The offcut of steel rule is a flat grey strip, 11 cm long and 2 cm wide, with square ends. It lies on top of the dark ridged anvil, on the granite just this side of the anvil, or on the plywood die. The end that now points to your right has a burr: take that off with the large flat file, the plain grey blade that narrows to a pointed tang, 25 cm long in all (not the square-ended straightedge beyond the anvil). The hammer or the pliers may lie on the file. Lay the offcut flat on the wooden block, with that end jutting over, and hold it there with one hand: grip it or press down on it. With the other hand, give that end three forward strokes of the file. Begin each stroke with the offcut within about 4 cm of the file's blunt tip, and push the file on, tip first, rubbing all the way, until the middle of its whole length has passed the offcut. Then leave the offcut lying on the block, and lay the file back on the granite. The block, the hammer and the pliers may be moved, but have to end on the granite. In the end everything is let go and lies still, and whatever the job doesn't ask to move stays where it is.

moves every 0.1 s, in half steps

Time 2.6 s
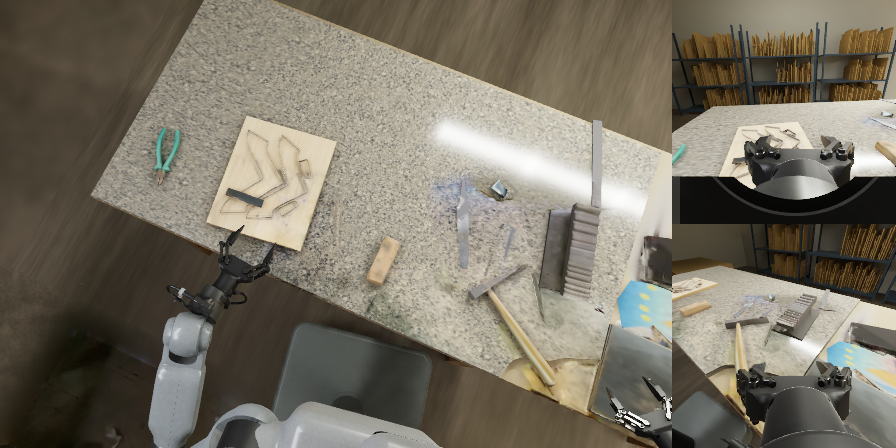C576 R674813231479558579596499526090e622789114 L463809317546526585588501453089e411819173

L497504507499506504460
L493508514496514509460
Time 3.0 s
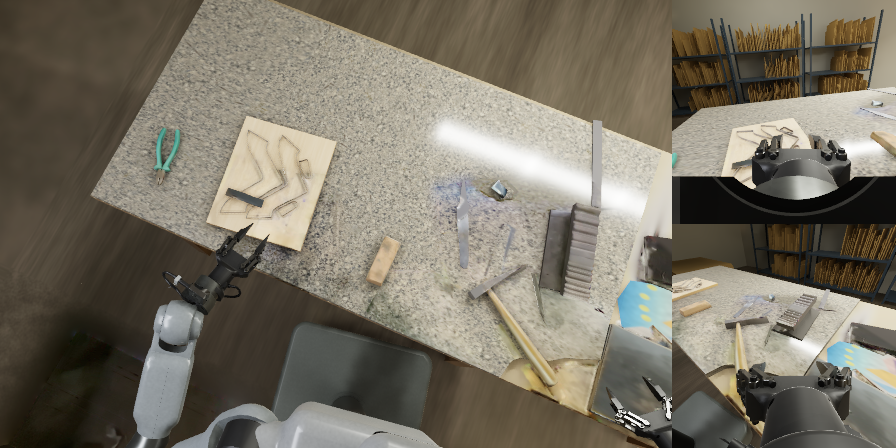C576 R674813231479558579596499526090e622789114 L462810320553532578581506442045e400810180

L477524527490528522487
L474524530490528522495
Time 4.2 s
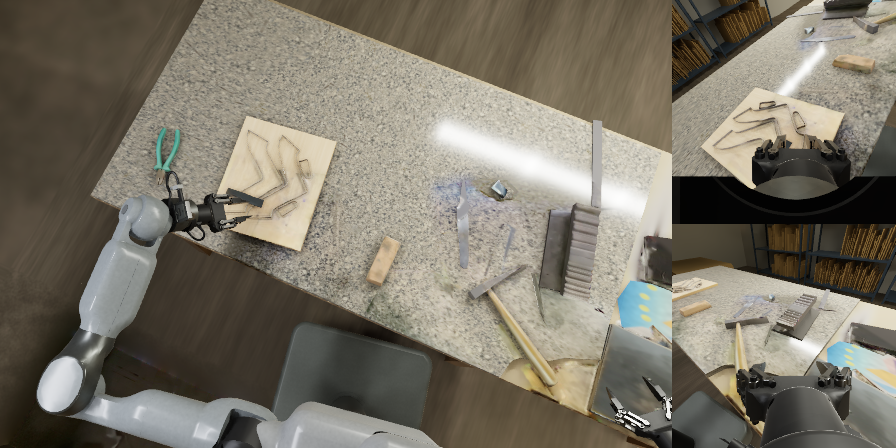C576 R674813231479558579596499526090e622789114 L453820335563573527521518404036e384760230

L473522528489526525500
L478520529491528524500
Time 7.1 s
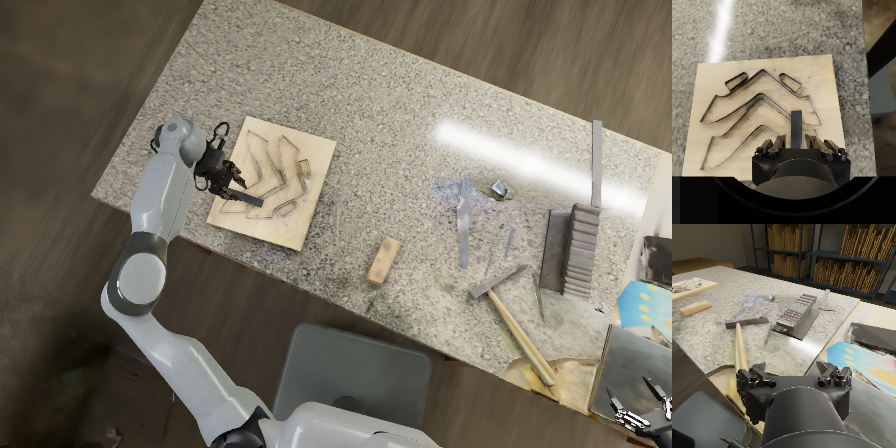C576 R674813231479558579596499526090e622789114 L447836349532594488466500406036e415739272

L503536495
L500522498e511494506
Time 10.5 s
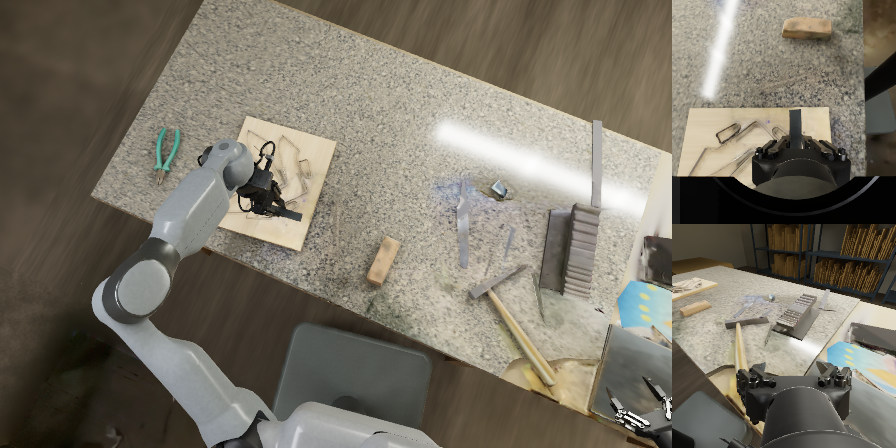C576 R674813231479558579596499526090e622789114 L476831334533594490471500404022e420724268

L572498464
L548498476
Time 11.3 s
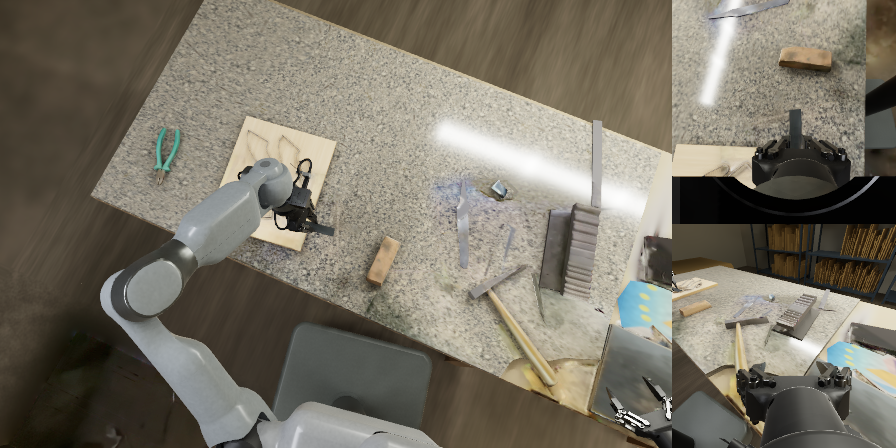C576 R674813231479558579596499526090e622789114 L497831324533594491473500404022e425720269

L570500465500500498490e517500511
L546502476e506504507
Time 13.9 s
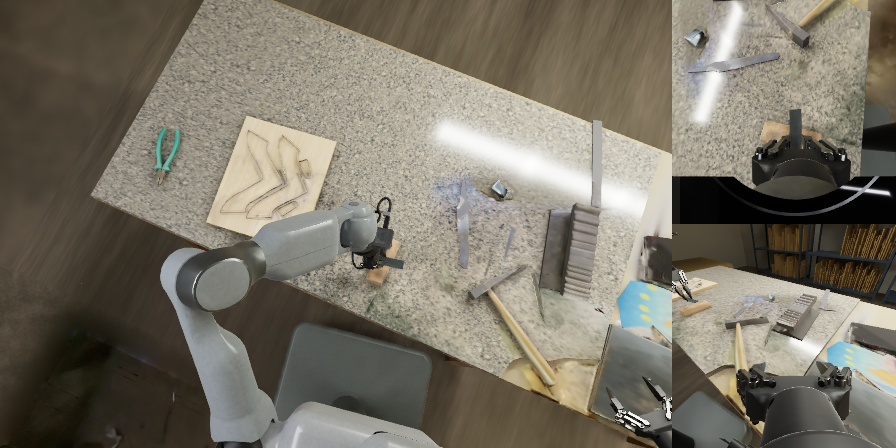C576 R674813231479558579596499526090e622789114 L540831303533594493478500402022e453710275

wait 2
L500514502
L498528502
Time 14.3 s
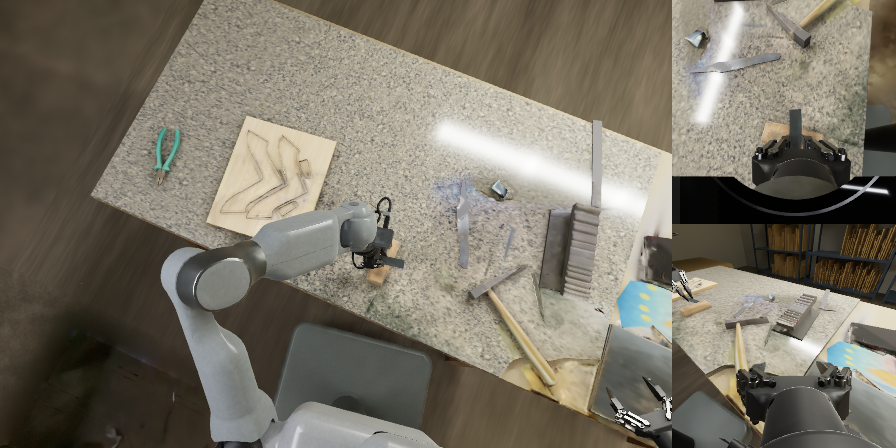C576 R674813231479558579596499526090e622789114 L540833304533594493478501402022e453711275

L496524499
L498518498
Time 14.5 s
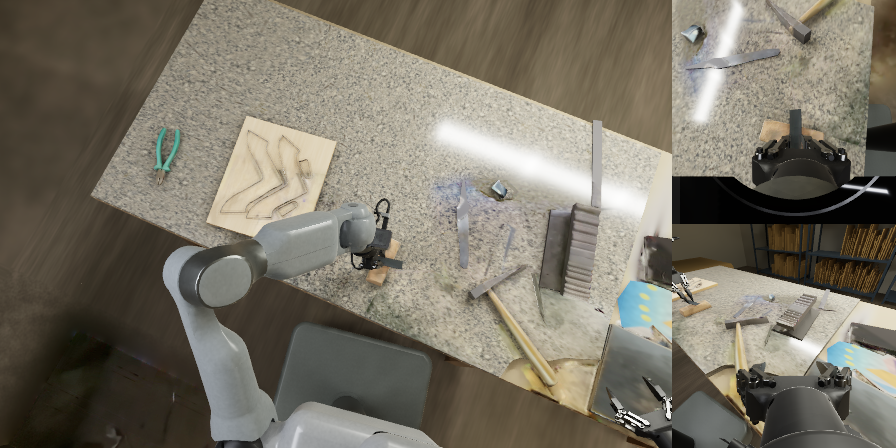C576 R674813231479558579596499526090e622789114 L540835304533594493479500402022e453712276

L502516500
L500518498
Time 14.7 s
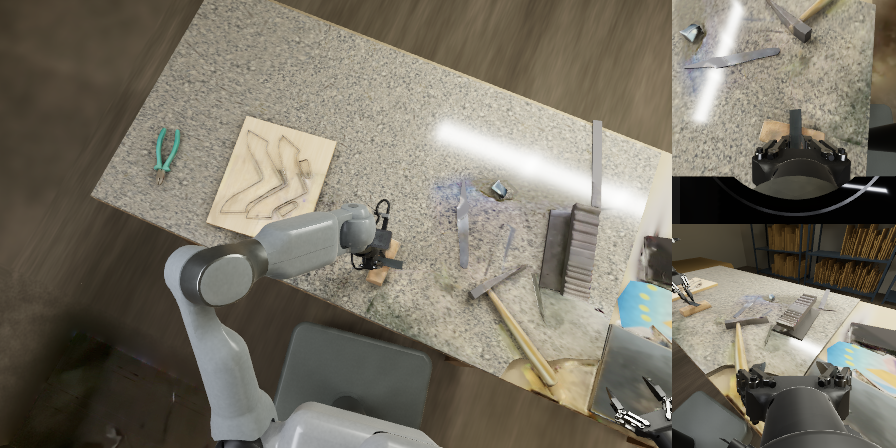C576 R674813231479558579596499526090e622789114 L540836304533594493479500402022e453712276

L500514500
L500502500500500500514e510494498
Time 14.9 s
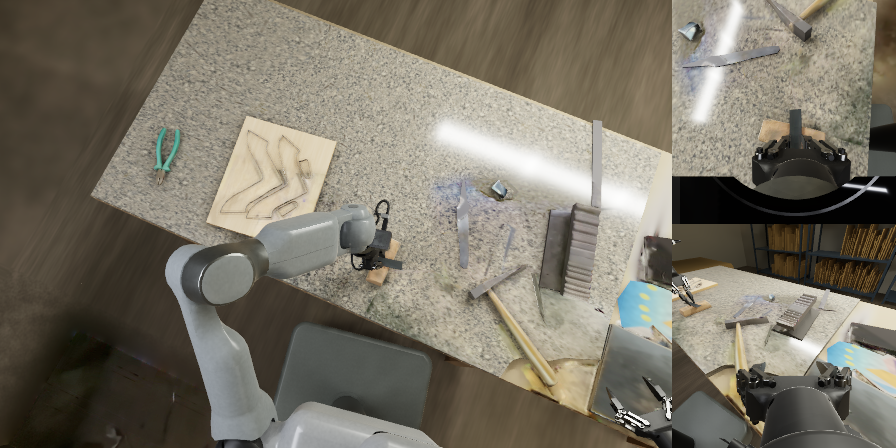C576 R674813231479558579596499526090e622789114 L540837303533594493478500402022e454713277

L500494500500500500512e507490494
L500482502500500500511
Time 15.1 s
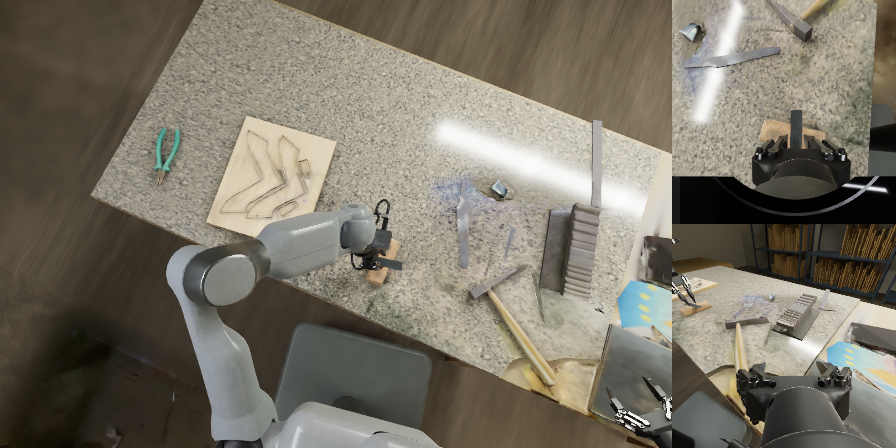C576 R674813231479558579596499526090e622789114 L540836304533594493478500402032e454712276

L500476498
L500482500
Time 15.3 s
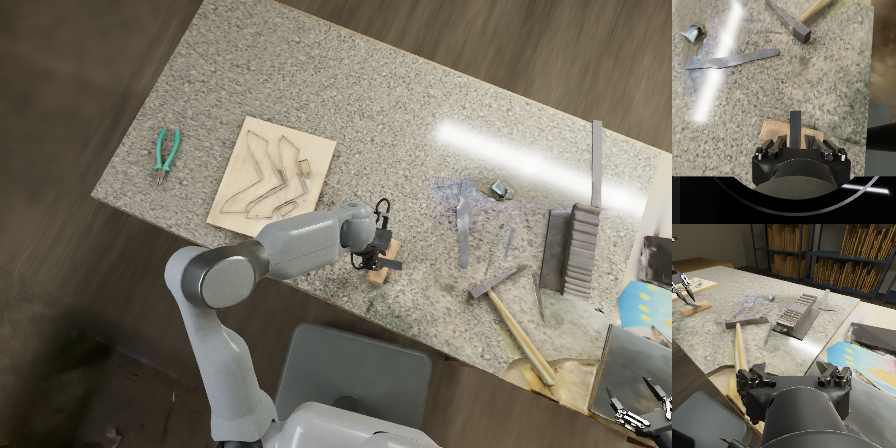C576 R674813231479558579596499526090e622789114 L540835304533594493478500402033e454711275

L502492500
L502498498
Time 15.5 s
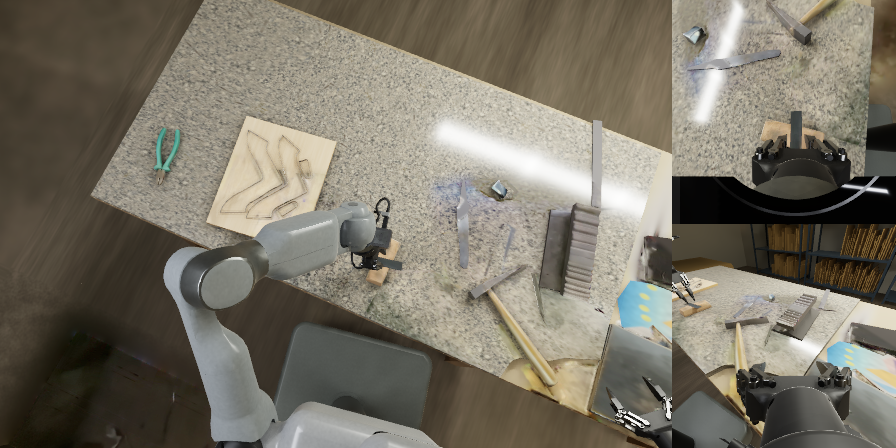C576 R674813231479558579596499526090e622789114 L540834304533594493478500402033e454710275

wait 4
R499498506e502498502
R497490525504498501500e512496508
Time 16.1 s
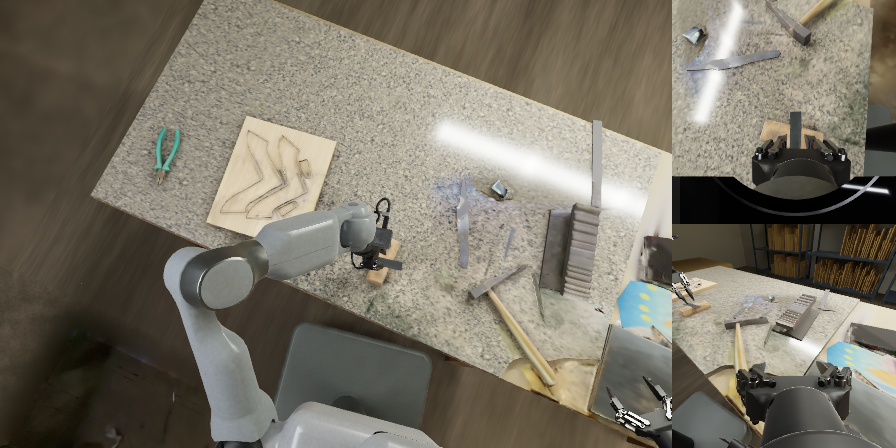C576 R674812232479558579596499526090e623789114 L540834304533594493478500402033e454710275

R493478553506496501500e526490517
R490470578508494500500e541484528
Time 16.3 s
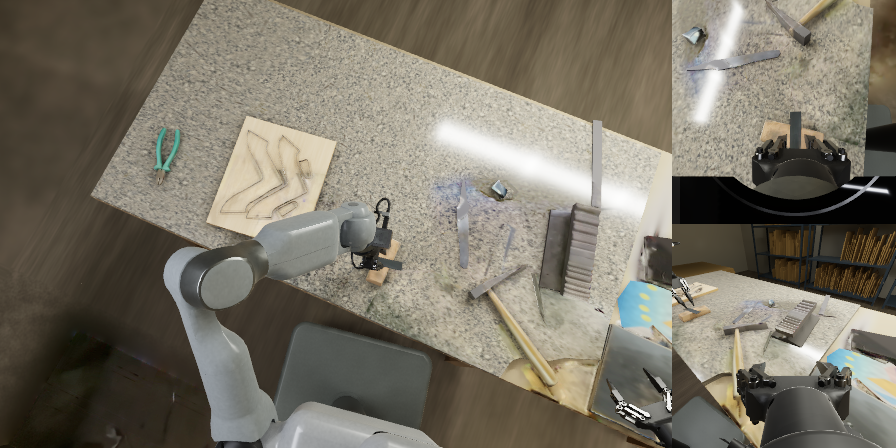C576 R673810238478555580596499527090e626788116 L540834304533594493478500402033e454710275

R483460602513490501500e551478540
R473454622513490505500e562474550
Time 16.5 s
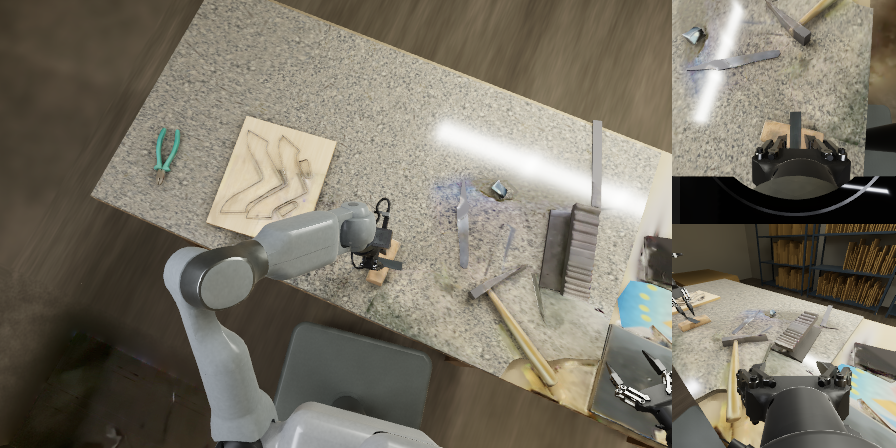C576 R672807245476552582596498529090e629786118 L540834304533594493478500402033e454710275

R464448637514490507500e568468561
R450444650512488508500e571460573
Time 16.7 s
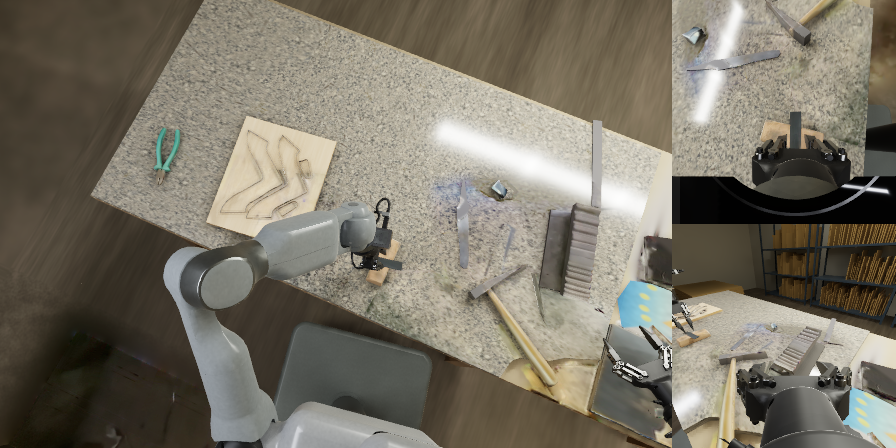C576 R668800262471545584595500532090e637782126 L540834304533594493478500402033e454710275

R439446658510488508500e574452587
R425448665508490510500e572446597
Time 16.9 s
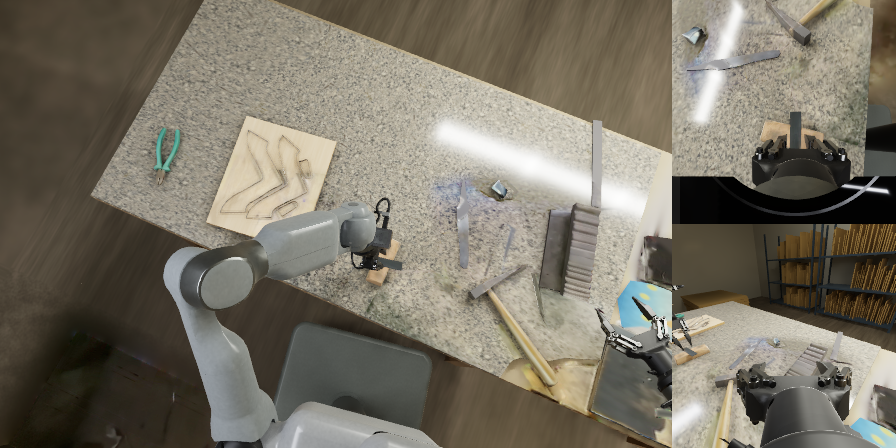C576 R663794278467540585594502535090e644777134 L540834304533594493478500402033e454710275

R415456667505490513500e568442606
R402466666499492515500e562436620
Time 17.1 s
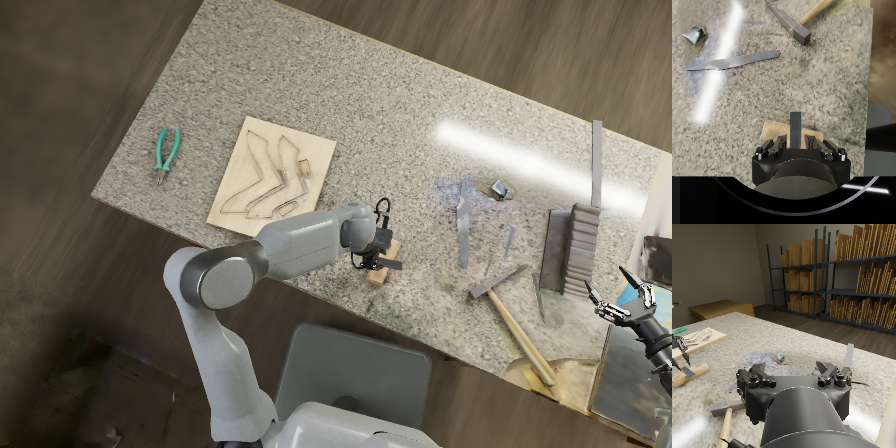C576 R657790291464537586593506536090e649773141 L540834304533594493478500402033e454710275

R395478661495494513500e551428626
R383494654488496513500e540424632
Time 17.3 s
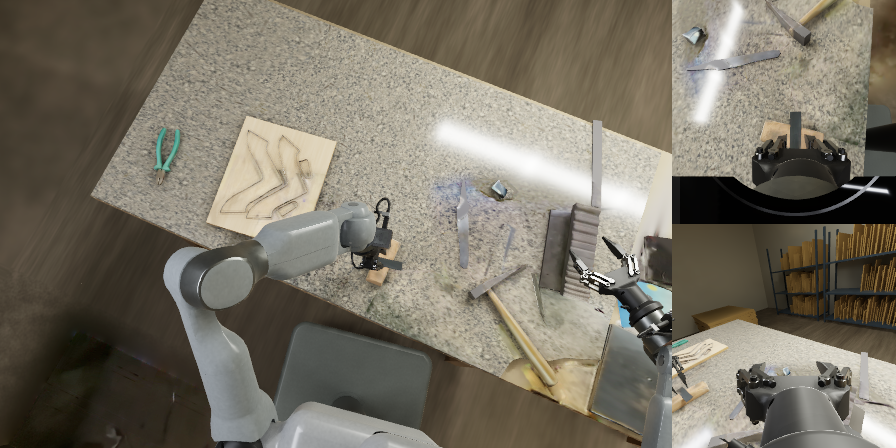C576 R646786311462536585592513536090e655765156 L540834304533594493478500402033e454710275

R379516644482498512500e528424639
R374534629477500509500e514420642
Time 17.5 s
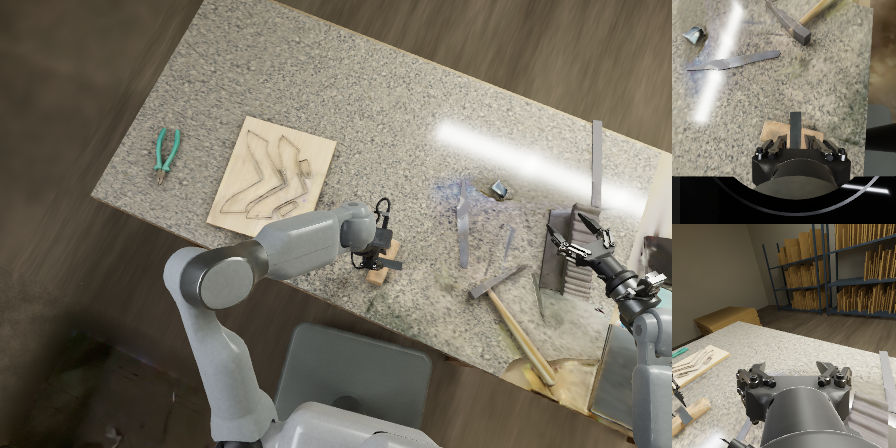C576 R634789325460540583592521534090e657758170 L540834304533594493478500402033e454710275

R381544613474502503500e499416639
R380558599471504498500e485418640
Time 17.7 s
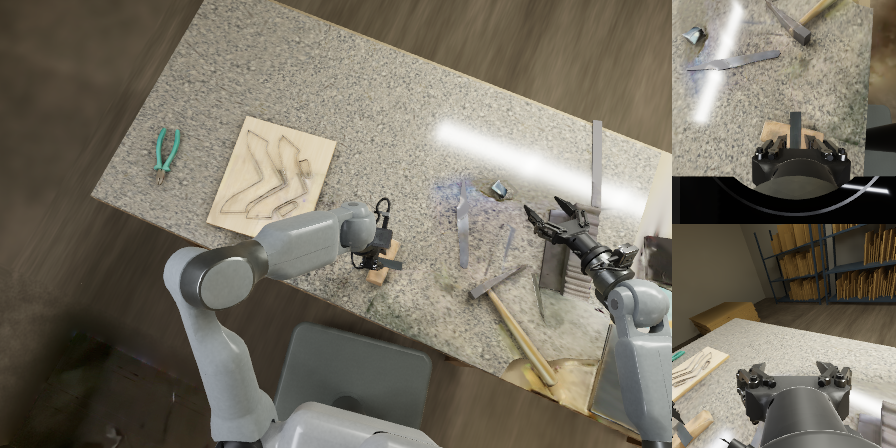C576 R626792333461544581592525531090e658752180 L540834304533594493478500402033e454710275

R388574581468506494500e472422637
R392584560467508491500e458424630
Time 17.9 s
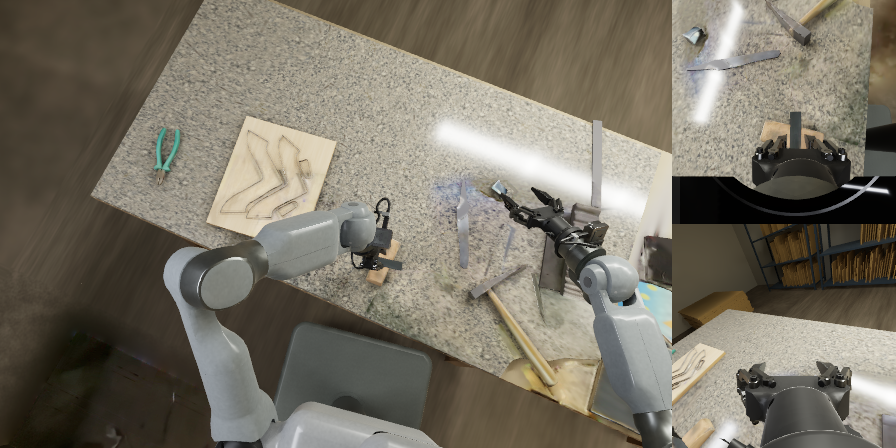C576 R614801343465555576593528523090e654743196 L540834304533594493478500402033e454710275

R409590542467510487500e448428621
R419590525468508482500e439432615
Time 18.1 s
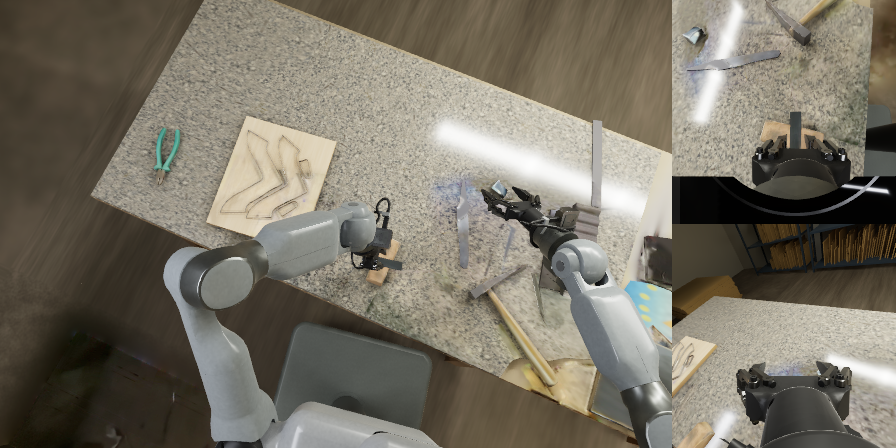C576 R606810347471565570595526515090e649736207 L540834304533594493478500402033e454710275

R435586512469510480500e432440604
R449580501469510478500e428446593
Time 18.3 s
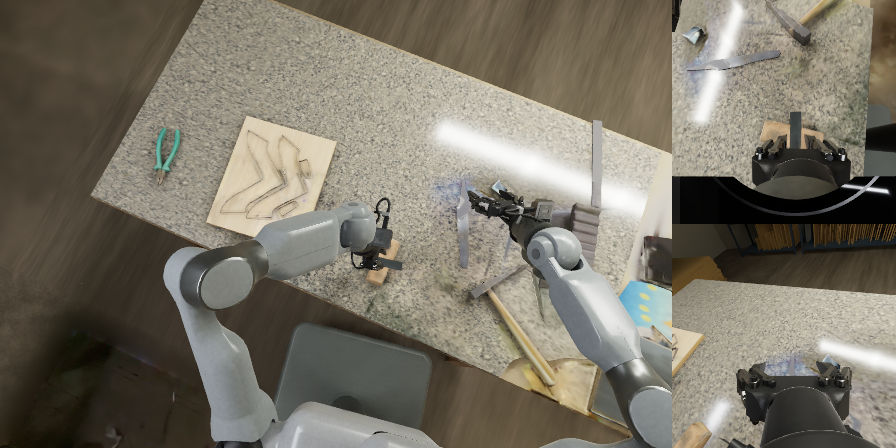C576 R601819347479575563597521508090e643730217 L540834304533594493478500402033e454710275

R460570492473510477500e428452583
R473560487477510476500e431458570
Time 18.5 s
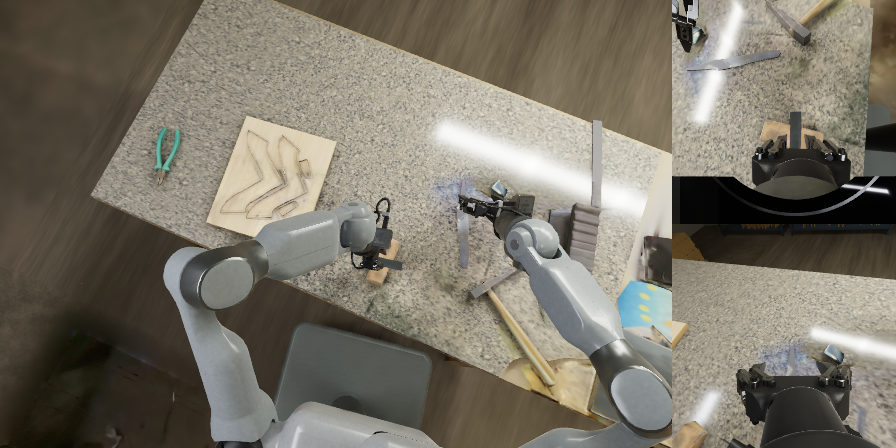C576 R598826346487582556599515501090e636726225 L540834304533594493478500402033e454710275

R480550482479508478500e435466559
R488538482484506481500e443472547
